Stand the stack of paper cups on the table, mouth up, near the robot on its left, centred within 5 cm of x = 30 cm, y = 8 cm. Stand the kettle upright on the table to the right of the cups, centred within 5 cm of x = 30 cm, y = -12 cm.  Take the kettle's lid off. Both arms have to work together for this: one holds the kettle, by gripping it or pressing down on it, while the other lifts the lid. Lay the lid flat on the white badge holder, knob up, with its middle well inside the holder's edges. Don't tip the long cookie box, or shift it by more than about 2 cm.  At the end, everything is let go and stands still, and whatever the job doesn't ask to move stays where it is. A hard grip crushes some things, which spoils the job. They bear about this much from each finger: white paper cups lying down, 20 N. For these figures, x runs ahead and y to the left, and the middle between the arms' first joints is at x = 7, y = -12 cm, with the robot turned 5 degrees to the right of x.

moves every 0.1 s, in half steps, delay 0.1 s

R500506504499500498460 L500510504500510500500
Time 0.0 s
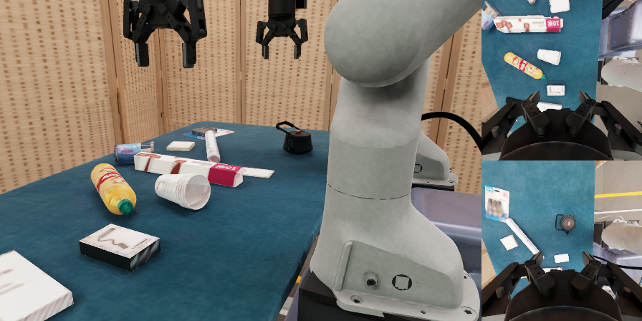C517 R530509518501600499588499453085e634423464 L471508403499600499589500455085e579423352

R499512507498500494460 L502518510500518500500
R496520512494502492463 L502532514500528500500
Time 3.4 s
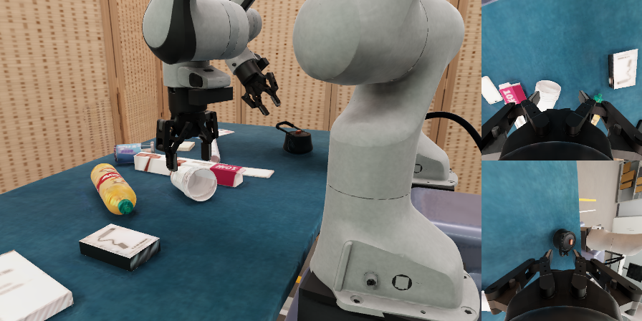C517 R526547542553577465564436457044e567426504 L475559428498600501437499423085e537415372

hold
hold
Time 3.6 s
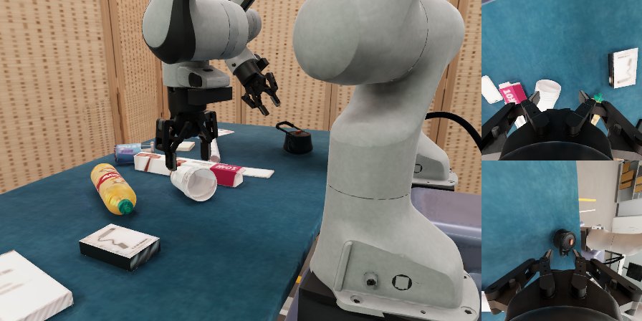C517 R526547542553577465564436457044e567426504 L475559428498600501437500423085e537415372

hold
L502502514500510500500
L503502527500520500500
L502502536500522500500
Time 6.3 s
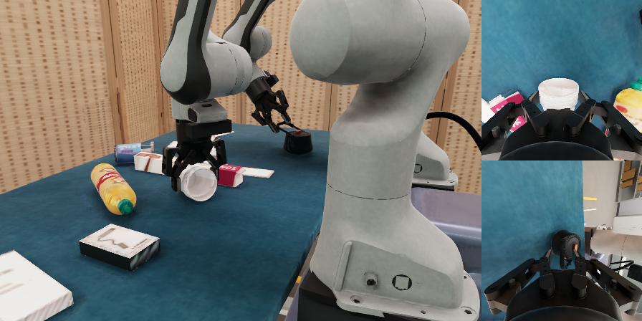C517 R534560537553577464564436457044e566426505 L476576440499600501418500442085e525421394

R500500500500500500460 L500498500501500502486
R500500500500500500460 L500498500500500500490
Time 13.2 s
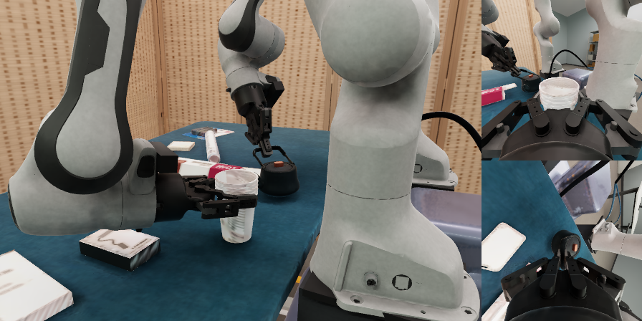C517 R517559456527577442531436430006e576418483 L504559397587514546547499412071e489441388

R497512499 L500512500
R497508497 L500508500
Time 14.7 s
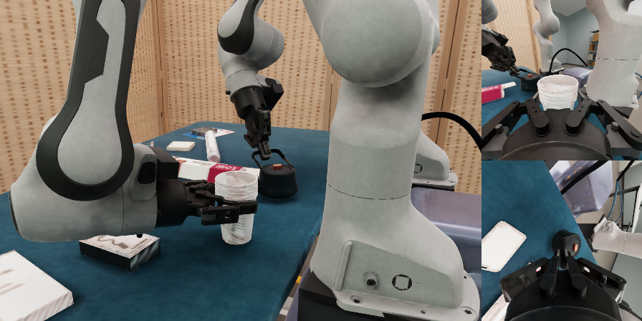C517 R516560456526577441530436429013e574419483 L505562396587514546547500412079e487442388

R502500499500500500517 L497492503
R502500499500500500508 L497496503
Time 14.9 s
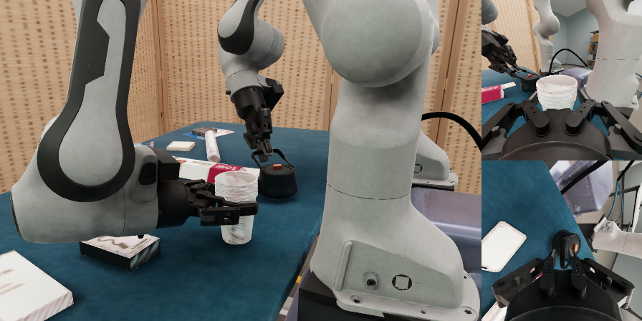C517 R516560456525577441530436429030e574419483 L505561396587514547547500412085e487442388

hold
hold
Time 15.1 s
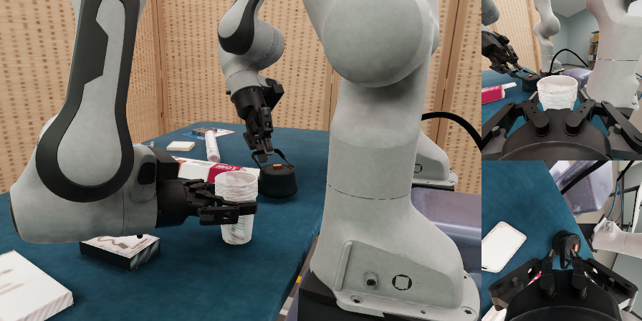C517 R517560456526577441530436429034e574419483 L504561397587513547547500412085e487443388

hold
hold
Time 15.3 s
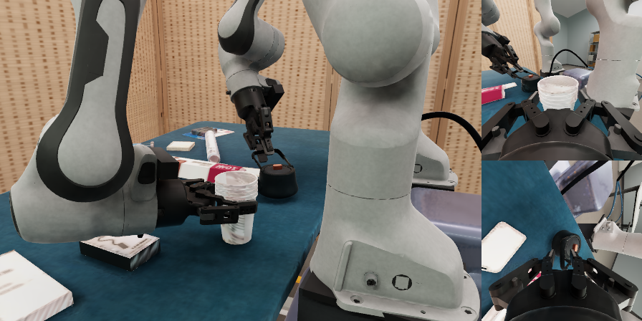C517 R517560456526577441530436429034e575419483 L504561397587513547548499412085e487442388

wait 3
R494480516 L494476496
R487460531 L488452492
R490452528510500502500 L482430494499502503500
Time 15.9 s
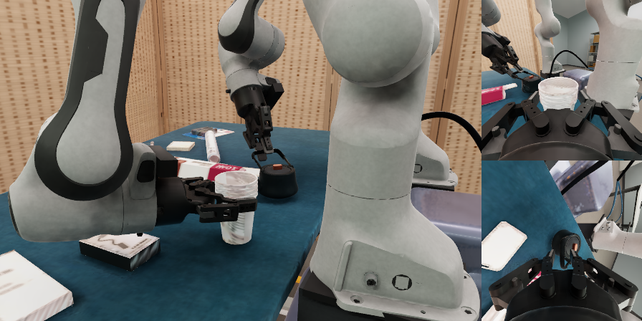C517 R516558457525577441531436429034e576418483 L504558396587513547548499412085e489441387

R498464512518500506500 L484426498
R507480495519498505500 L490444502499502503500
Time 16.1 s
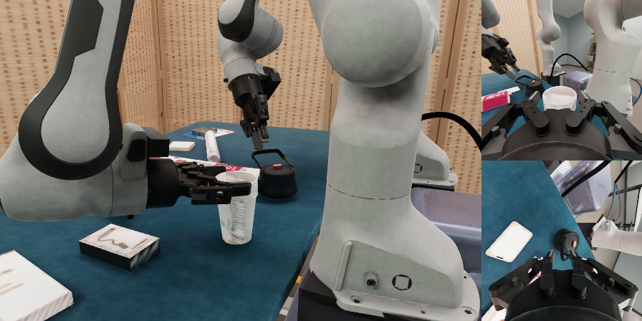C517 R514553460523580444531440427034e581417482 L501551396587514547548500412085e493436384

R506482493520500507500 L499474529495504509500
R502482499524500510500 L507496558493506514500
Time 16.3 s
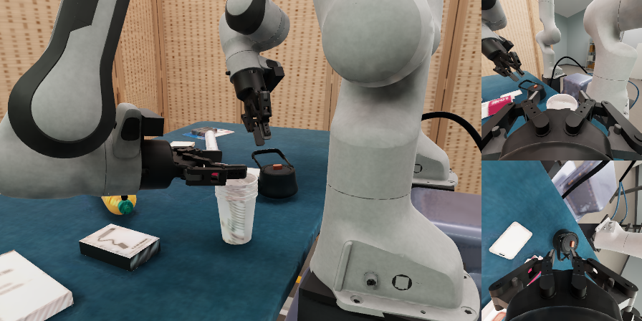C517 R515551459522584450533446423034e587415479 L500545397587515546547500412085e498432383

R504482494524500510500 L511502569493506514500
R511488485523500508500 L509504563493504514500
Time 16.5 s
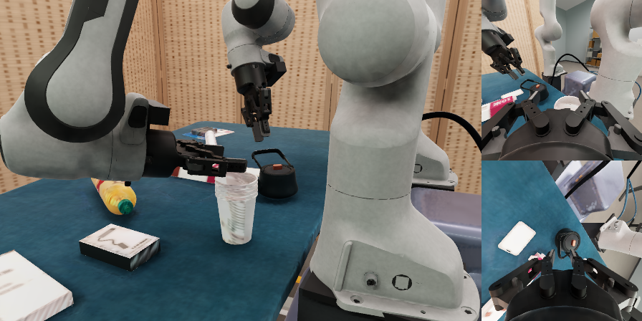C517 R515548458517590460536456418034e594415477 L501545406588522543544500410085e503428384

R509496485521500509500 L506508556492502516500
R511498485523500508500 L510508565492504516500
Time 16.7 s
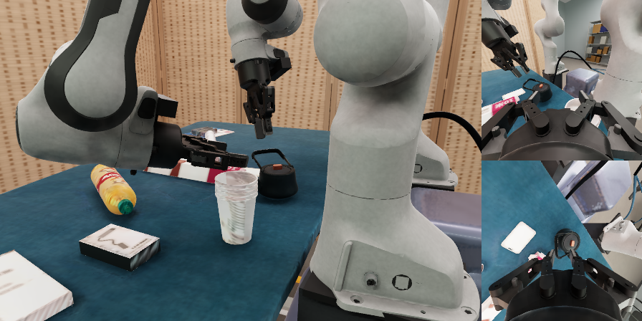C517 R515548457515592465537461415034e598414475 L501546410587526542544500410085e506427384

R515502474523500508500 L511514569493506514500
R516506470524500510500 L508524566493504514500
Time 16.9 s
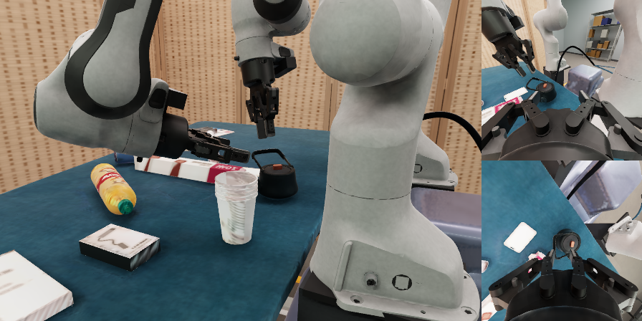C517 R517547455512595472538470413034e602414473 L502547417586533539542500409085e510425385

R515510468524500510500 L506524560495502513500
R514508472521500509500 L505530548497502508500
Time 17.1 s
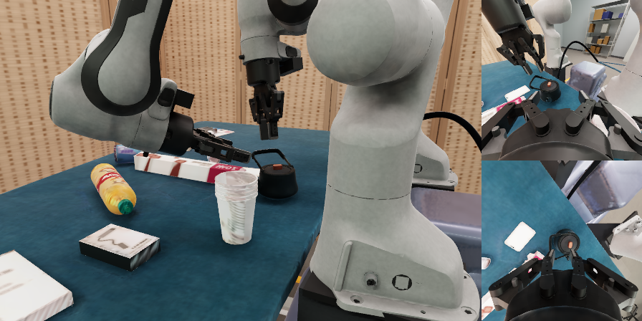C517 R519549450508598482539481410034e607415471 L503550426585539537540500408085e511424387

R510506478518500506500 L502536532
R508506484515502505500 L500540522
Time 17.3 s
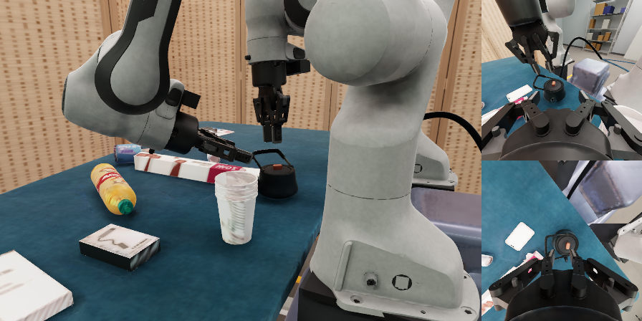C517 R520549448506599487540486409034e609415470 L504552429584540536540499408085e511425389

R507504486513502505500 L500530520499500503500
R504502488509500505500 L501520517
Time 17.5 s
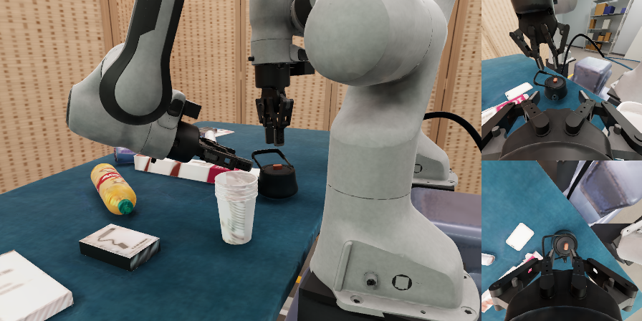C517 R521549446504600492539491408034e610415469 L504556431584540536540499408085e509427392

R505502491508500503500 L501516513
R504504494507500501500 L499516509
